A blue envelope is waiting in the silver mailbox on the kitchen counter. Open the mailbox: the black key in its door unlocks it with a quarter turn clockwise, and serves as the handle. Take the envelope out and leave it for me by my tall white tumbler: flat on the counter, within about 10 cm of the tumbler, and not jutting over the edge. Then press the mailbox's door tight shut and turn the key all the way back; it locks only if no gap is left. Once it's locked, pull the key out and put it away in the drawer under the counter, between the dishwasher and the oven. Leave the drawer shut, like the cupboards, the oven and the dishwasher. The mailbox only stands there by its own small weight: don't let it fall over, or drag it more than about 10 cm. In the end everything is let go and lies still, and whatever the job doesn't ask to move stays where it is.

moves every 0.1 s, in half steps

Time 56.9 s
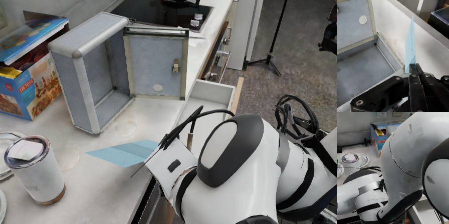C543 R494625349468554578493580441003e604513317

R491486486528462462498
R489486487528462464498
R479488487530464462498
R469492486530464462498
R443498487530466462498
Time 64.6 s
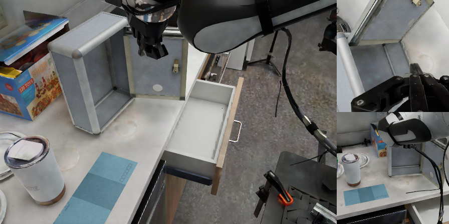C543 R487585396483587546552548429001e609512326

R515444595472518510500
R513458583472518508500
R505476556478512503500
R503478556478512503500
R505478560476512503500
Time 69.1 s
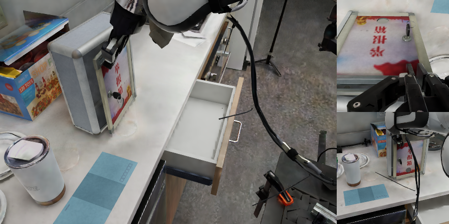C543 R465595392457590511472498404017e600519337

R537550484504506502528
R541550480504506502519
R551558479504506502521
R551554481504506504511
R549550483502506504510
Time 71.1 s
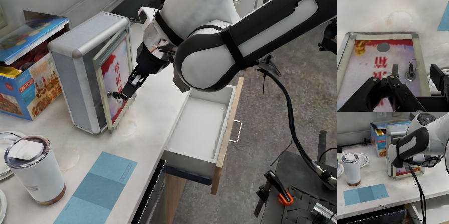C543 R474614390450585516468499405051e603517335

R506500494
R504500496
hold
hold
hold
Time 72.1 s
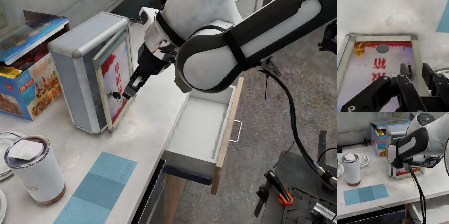C543 R475614389450585516468500405027e604517334

R455518516500494500494
R449524521500494500500
R451526521502494500500
R459522520502494500500
R463520520502494500500
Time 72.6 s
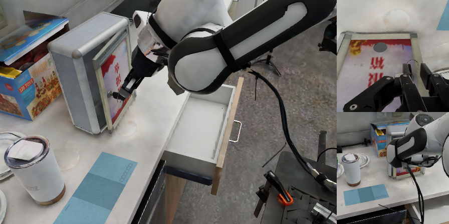C543 R471616390450585515469499405023e601519337

R465520520
R465520520504496500500
R467520518504496500500
R467518516
R467518516
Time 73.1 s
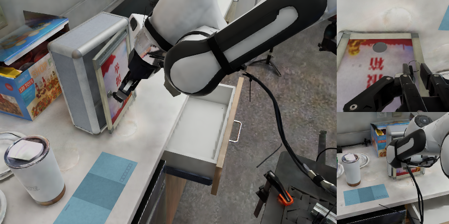C543 R469618390450585515470499405023e599520338

R469514516
R473512515
R475510515
R477508515
R477508515502498502478
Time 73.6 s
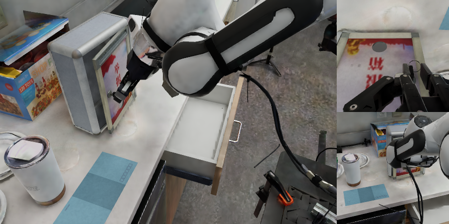C543 R468619391450585515471499404022e598521339

R477508513502498502478
R481510511502500502480
R484508509500500502490
R492506504500500500495
R498506502500500500495
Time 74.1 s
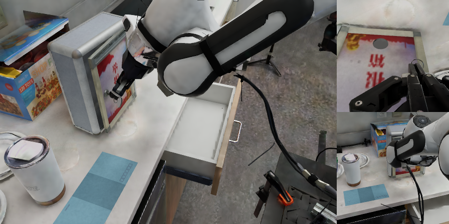C543 R465619392449585515471500404006e596523340

R502506500498500500495
R506506500
R506506500
R506506500
R506506500
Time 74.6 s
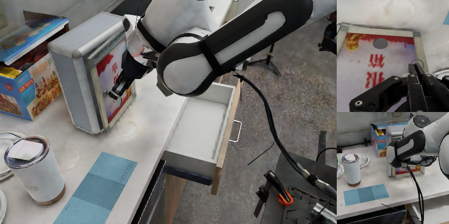C543 R465619392449585515471500404006e596523341

R506506500
R506506500
R506506500
R506506500
R506504500
R506504500
R506504500
R506504500
R506504500
R506504500
R506504500
R506504500
R506504500
R502504500502502500495
R498502500
R488500503502506504495
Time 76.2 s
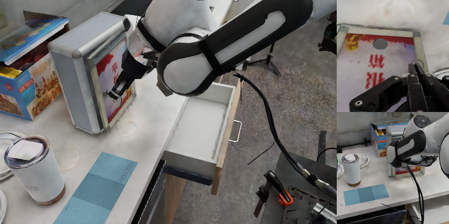C543 R465619392449585515471499404006e596523341

R478498505504512508495
R468498508505520510495
R462496510507524510495
R466496510506520508495
R466494510508520508495
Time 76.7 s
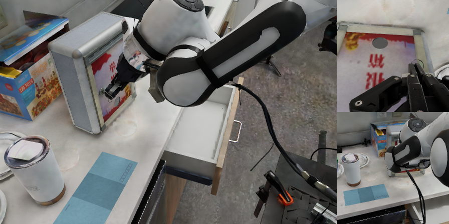C543 R461620393447582522461500408006e592524338

R468494510510522507495
R472494510510518505495
R474494507516516503495
R474494509524514499495
R474494507534510494495
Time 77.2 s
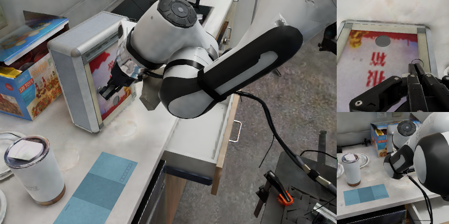C543 R460619395450579535453508412006e588525331

R476494505540508492495
R478496505544504490495
R478496505545504488495
R478496505545502486495
R478496505547502483495
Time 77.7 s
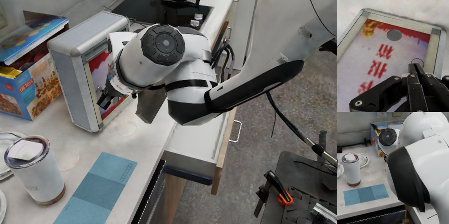C543 R459619395456572554454535418006e582527320

R478496505547502483495
R478496503547502481495
R478496503547504481495
R480496503545504482495
R480496503545504482495
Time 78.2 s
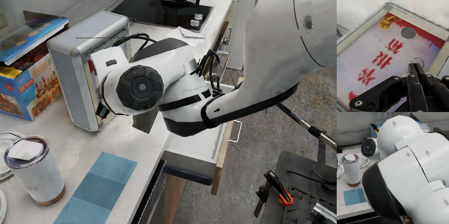C543 R459619396466560573462562431006e576532310

R480496501545502482495
R480496501545502480495
R478496501545502480495
R478496499545502480495
R478496499545500480495
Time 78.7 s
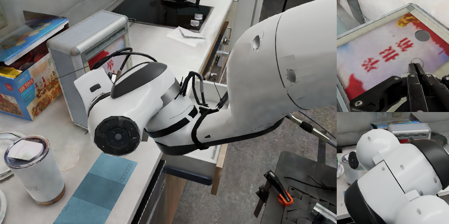C543 R459619397476543587472583451006e571538302

R478496499545500480495
R478496497545500478495
R478494497545498478495
R478494495543498476495
R478494495543498476495
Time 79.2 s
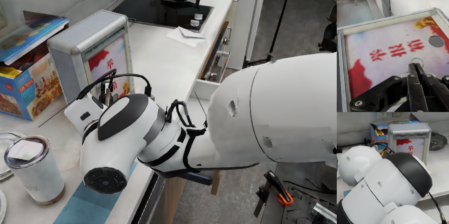C543 R459618398483522596486596476006e566548296

R478494493541498476495
R477494491539496478495
R477496491535496480495
R477496489525496485495
R477496489519496489495
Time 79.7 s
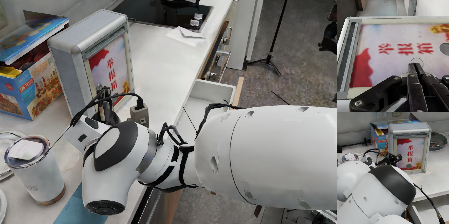C543 R459618399486502599499600498006e562557292

R477496487510494493495
R477496487504494496495
R477496487
R477496485
R477496485
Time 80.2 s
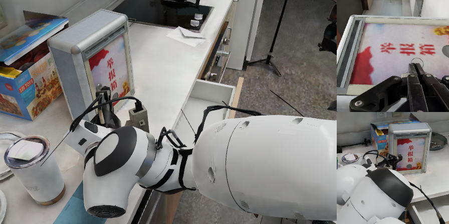C543 R459618399486499599502600502006e561559291

R477498485
R477498485
R477498485
R477498485
R477498485
R477498485
R477498485
R477498485
R481498487
R483498489496496502495
R490500493496496504495
R498502498494498504495
R500502498494498504495
R502502498492498504495
R506502494492498504495
R509502489492498504495
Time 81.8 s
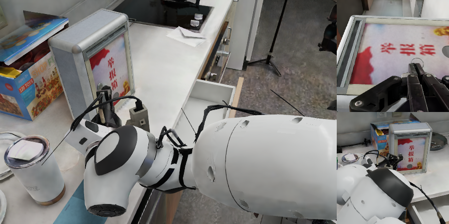C543 R459618400486498599503600502006e562559291

R515502485492498504495
R521502481492498504495
R529502474492498506495
R532502470492498506495
R536502466490496507495
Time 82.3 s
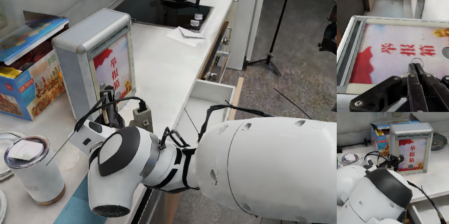C543 R462618400486497599503600503006e562559290

R536502464490496507495
R534502464490498505495
R532500464490498505495
R524500467490498505495
R524500467490498505495
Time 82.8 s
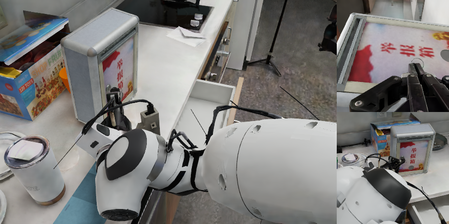C543 R466618398486497599502600503006e564556287

R524500465490496505495
R524500465490496505495
R520500465490496505495
R516500467490496505495
R512498469490496505495
